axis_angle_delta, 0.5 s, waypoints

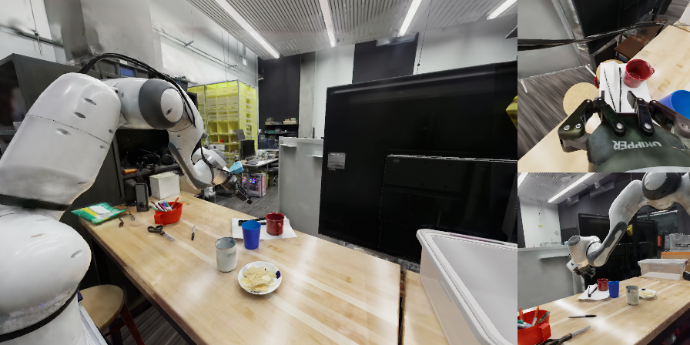R 729 84 139, 49 -49 -72, -75 -66 -7, 53. Camera -20 -447 481, 82 52 -22, 54 -84 0

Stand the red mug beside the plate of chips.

position: -0.6 -3.1 0.7; rotation: 0.38 -0.08 -0.92 37.9; gripper: 4.6
